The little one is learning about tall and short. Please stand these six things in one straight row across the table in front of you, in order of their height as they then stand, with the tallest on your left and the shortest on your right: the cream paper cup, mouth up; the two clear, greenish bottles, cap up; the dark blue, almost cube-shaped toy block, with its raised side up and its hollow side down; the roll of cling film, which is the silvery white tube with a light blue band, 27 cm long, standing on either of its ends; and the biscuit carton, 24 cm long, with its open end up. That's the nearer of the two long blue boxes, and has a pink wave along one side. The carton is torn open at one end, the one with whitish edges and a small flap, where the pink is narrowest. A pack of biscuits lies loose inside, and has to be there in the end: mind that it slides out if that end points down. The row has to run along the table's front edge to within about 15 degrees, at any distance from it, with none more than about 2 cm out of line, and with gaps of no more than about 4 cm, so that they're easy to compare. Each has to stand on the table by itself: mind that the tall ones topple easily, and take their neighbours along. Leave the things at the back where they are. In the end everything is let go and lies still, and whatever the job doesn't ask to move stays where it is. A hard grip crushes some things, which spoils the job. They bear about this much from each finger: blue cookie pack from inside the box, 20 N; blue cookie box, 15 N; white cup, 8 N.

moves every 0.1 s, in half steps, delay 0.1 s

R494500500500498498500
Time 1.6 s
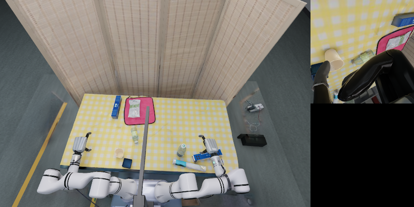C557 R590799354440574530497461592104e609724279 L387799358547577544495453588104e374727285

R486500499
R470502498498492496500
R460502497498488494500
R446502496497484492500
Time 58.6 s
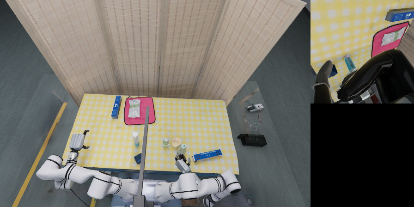C557 R561807333536558573410500544062e607743281 L387786357547577544495453588098e377717298

R562512495485536509500
R562512495487536509500
R560514499489536511500
R558518502489534511500
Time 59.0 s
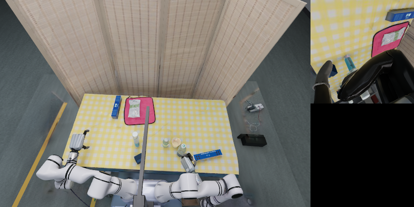C557 R573810332548568555424500565062e608742276 L387786357547577544495453588098e377717298

R555526508489532511500
R549532514491532511500
R544540521493532513500e496520494
R540546525493530513500
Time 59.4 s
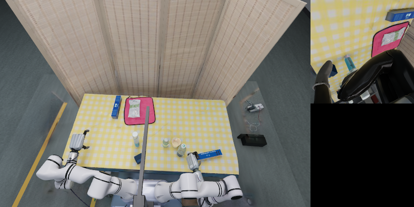C557 R584816334553576538442500581062e607744274 L387786357547577544495453588098e377717298

R542548527493528511500
R540546529495526512500
R522526520499516508500
R519522519498514506500
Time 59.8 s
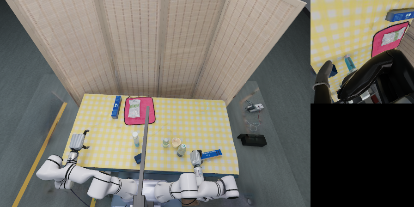C557 R593826339553582524459500591062e606749275 L387786357547577544495453588098e377717298

R521528518496516506500
R523526518496516506500
R511516513498510506500
R511512513500508504500
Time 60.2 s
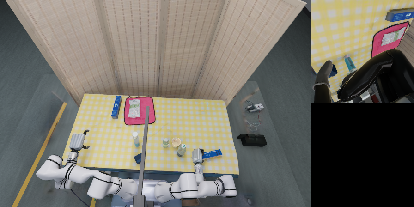C557 R597831342551584516469501595062e605751277 L387786357547577544495453588098e377717298

R511514511500508504500
R511512511500508504500
R509510509500506504500
R507510510500506502500
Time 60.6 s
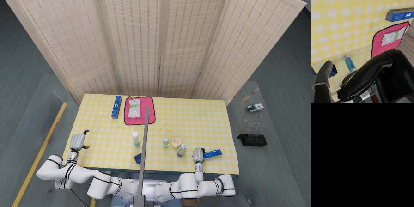C557 R599833343550586513474500597062e604753278 L387786357547577544495453588098e377717298

R505506508
R505506508500502502500
R509508507500504502500
R507506508500504502500
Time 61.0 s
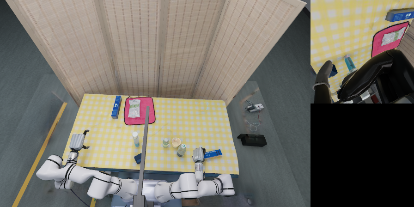C557 R601835344549586511477500597062e603754278 L387786357547577544495453588098e377717298

R500502506
R500500504
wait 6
R502506502
R506514502
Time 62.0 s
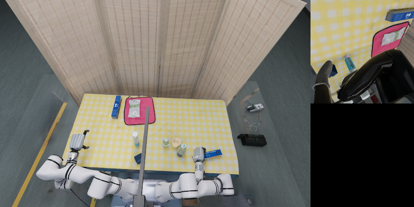C557 R601836345549587511478500598062e603755279 L387786357547577544495453588098e377717298

R514528503
R520538504
R522540504498500498495
R520538504498498498495
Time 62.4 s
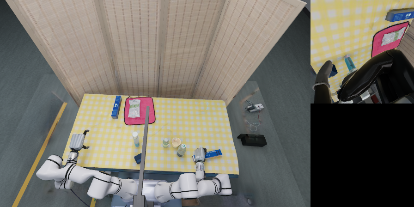C557 R605842346548587511479500598062e601758279 L387786357547577544495453588098e377717298

R512526503500498500494
R508516499
R502508500500500498480
R500504498498500498482
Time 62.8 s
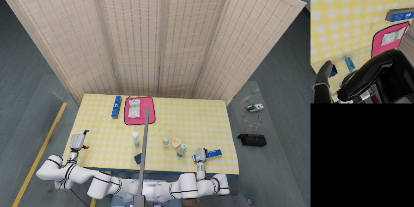C557 R607847346548587511479500598052e600761280 L387786357547577544495453588099e377717298

hold
hold
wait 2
R500494500
R500490500
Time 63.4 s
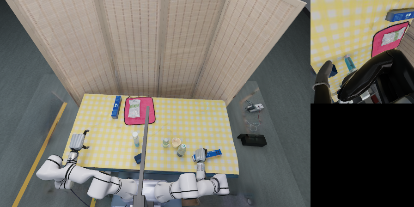C557 R607847346549587510479501598042e600761280 L387786357547577544495453588099e377717298

R501480512500500502500
R502472522500500504500
R501464538500500506500
R500462548501502508500
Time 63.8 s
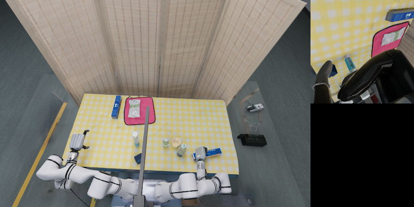C557 R606843349546588509478501598042e602757282 L387786357547577544495453588099e377717298

R497462560501502510500
R497468564499502510500
R495468569499502512500
R495468569499502512500
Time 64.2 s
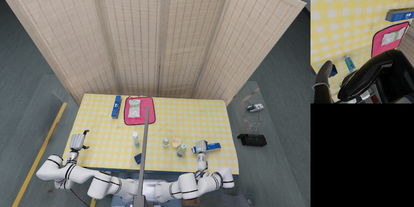C557 R606837361539592507480501598042e604749288 L387786357547577544495453588099e377717298

R495468569499500512500
R493468567499500512500
R489468561499502512500
R480470554499502514500
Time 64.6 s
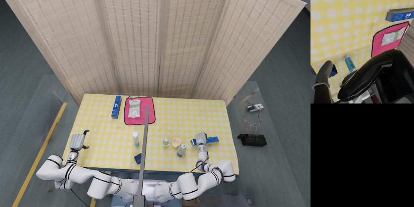C557 R604832374530595505480501598042e604742296 L387786357547577544495453588099e377717298

R465472541499502516500
R452474532497502516500
R442476525497502518500
R437476519498502520500
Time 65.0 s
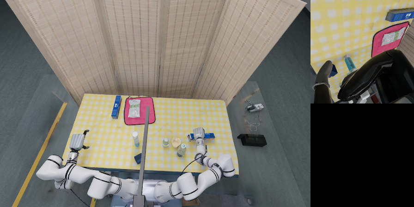C557 R595827381519598503482501598042e602737301 L387786357547577544495453588099e377717298

R435478517498502520500
R435476517497502518500
R435476517498502520500
R435476517500502520500
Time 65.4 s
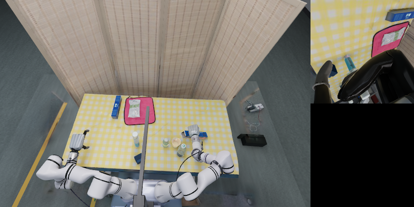C557 R582823384504600500483501599042e601733305 L387786357547577544495453588099e377717298

R437478517500504520500
R435478515498504520500e482480529
R435476517498502520500e480480530
R437476517499502518500
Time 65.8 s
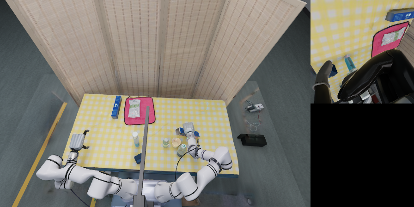C557 R568819387488599498485501599042e598730310 L387786357547577544495453588099e377717298

R437478515499502518500
R435478515498502520500
R433480515498502522500
R433480515500502520500
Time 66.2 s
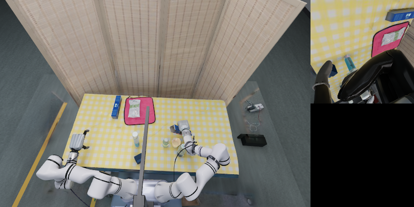C557 R555815390474597496487500599042e595728314 L387786357547577544495453588099e377717298

R431480515498504520500
R431480515498504520500
R433478517500502520500
R435480517500502520500
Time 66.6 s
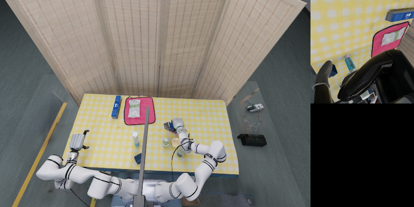C557 R540811392460592495488500599042e591728318 L387786357547577544495453588099e377717298

R435480515498504522500
R433480515498504522500e476500522
R435480517500502520500e474500522
R435482515499502518500
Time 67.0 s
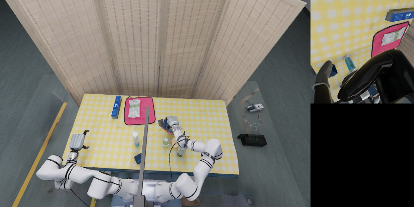C557 R527807395446584495491500600042e587729322 L387786357547577544495453588099e377717298

R435484513498502520500
R433480515500502520500
R437482511500504520500
R438486505500504520500
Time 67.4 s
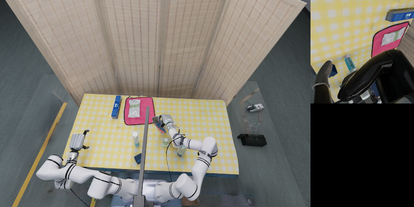C557 R513803398435575495492500600042e582731326 L387786357547577544495453588099e377717298

R447494490499502518500
R454498479499502516500
R461508461499504516500
R466514450499504514500
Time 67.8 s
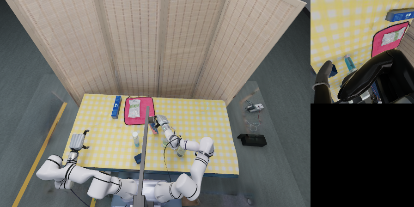C557 R502802395425566495493499600042e580737327 L387786357547577544495453588099e377717298

R469520442497502514500
R473520440499502514500
R473522438499502512500
R474520444499502512500e491544487
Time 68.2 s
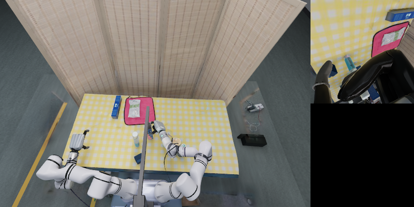C557 R495805383419558496494499600042e580748324 L387786357547577544495453588099e377717298

R485514465499502508500e493524492
R492518473498502504500
R490518475498504506500
R488520471
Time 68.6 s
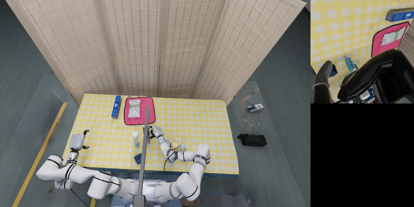C557 R491808375415553496495500600042e579754322 L387786357547577544495453588099e377717298

R493514483500502504500
R497514488
R499516490
R499516492498502502500
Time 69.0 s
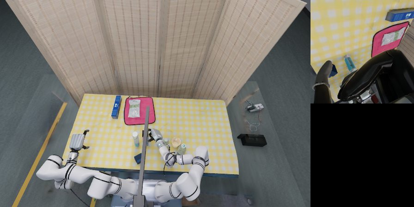C557 R489811371414551496495499600042e578759319 L387786357547577544495453588099e377717298

R500514494
R502512494
R502512496
R502514500
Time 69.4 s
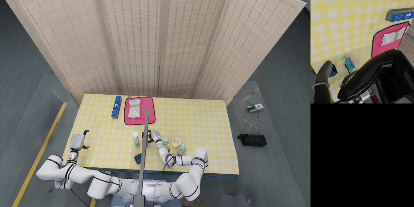C557 R488813370413550496496500600042e577761318 L387786357547577544495453588099e377717298

R502512500
R502506500
R504504502
R504502502
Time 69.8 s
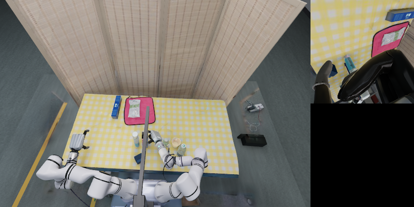C557 R488814370413550496496500600042e577762318 L387786357547577544495453588099e377717298

hold
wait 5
R500506498
R502512496
R500510496
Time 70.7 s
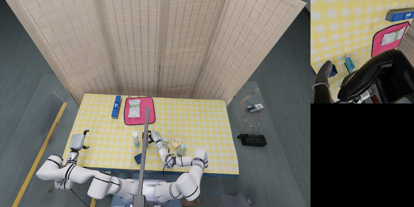C557 R489815370413550497496500600042e577762318 L387786357547577544495453588099e377717298

R500504496
R498500498500498502531
R498500498500498502531
R500502500500500500514
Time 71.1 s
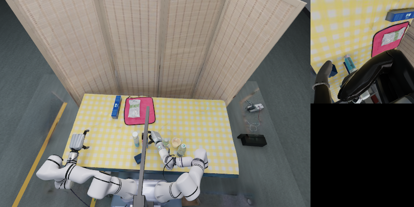C557 R488816369413549497496500600056e577763317 L387786357547577544495453588099e377717298

hold
hold
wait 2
R504496500
R510492499
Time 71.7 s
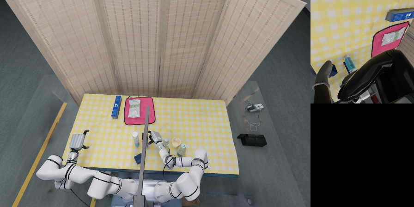C557 R489816369413549497496500600062e578763317 L387786357547577544495453588099e377717298

R526484502
R536478503
R549474508502498494500
R555470510501494490500
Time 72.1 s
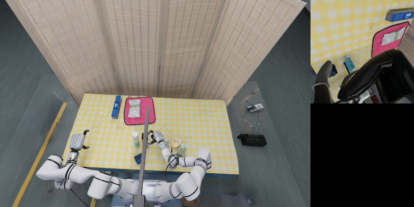C557 R494813369414550496495500600062e582758316 L387786357547577544495453588099e377717298

R559474515503490482500
R560478517502486478500
R556480520504482474496
R556484522508480469500
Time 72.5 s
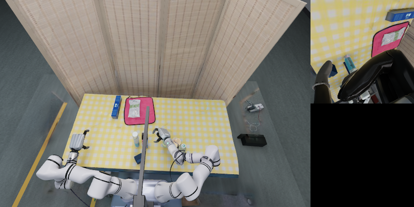C557 R506809372422562489487501599062e590743317 L387786357547577544495453588099e377717298

R554488520508478467500
R556490520508480467500
R553488516509480467500
R553490510510480469500
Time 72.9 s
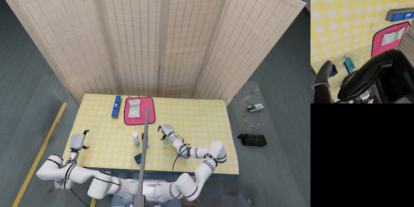C557 R517807376441579483472500596062e592727317 L387786357547577544495453588099e377717298

R548490500512480469500
R548490494514478469500
R541488487514478471495
R545490486514480471495e503460486
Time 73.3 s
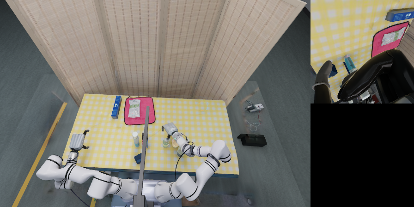C557 R527805375463591483457500590062e593717315 L387786357547577544495453588099e377717298

R545492484514480473500
R543490485518480473500
R543492483518480473500
R545492482518480473500
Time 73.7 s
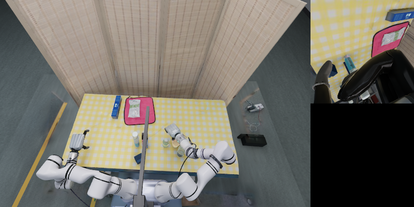C557 R535803372485598490444500583059e595712311 L387786357547577544495453588099e377717298

R544490479520482474495
R542490473520482476495
R539492465520480476500
R537492461522480476500
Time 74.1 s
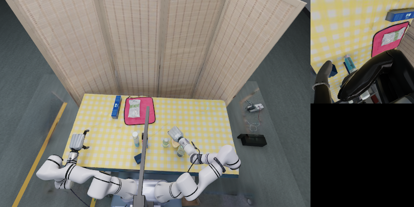C557 R544801368505600505432500573054e599711304 L387786357547577544495453588099e377717298

R534494453522482478500
R532492449523482480500
R522496468513490489500
R518498475511492491500
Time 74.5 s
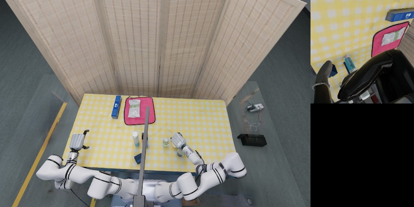C557 R550800359518596522422500563054e603712295 L387786357547577544495453588099e377717298

R518494473515490489500
R520498468513490489500
R515498481510494493500
R513498485508496495500
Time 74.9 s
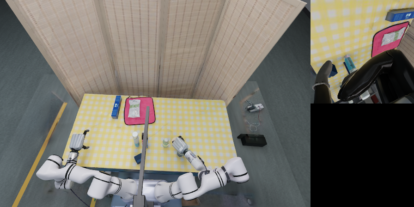C557 R553799354523592532418500557054e605713290 L387786357547577544495453588099e377717298

R511496485508494495500
R509498485508494495500
R509498487506496496500
R507500489506498498500
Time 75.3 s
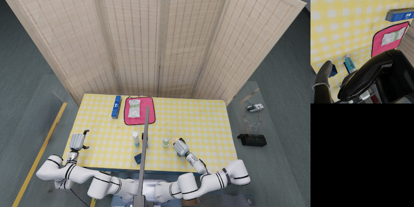C557 R555799351524589538415500553054e606714287 L387786357547577544495453588099e377717298

R509498489506496498500
R509498487506496496500
R508498493
hold
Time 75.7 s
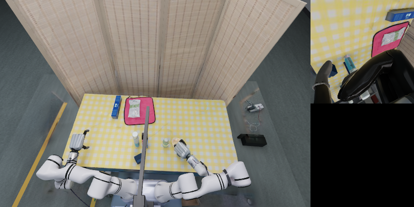C557 R556798349526587542414500551054e607714285 L387786357547577544495453588099e377717298

hold
hold
R502506504
R504514506
R507528513
